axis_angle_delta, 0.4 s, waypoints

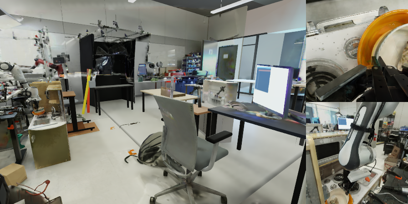R 496 168 88, -5 18 -98, 14 97 17, 4. Camera 920 -2489 691, 47 86 -22, 88 -48 0

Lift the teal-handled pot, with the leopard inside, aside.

position: 0.7 1.2 0.1; rotation: -0.03 0.33 -0.94 14.0; gripper: 0.0
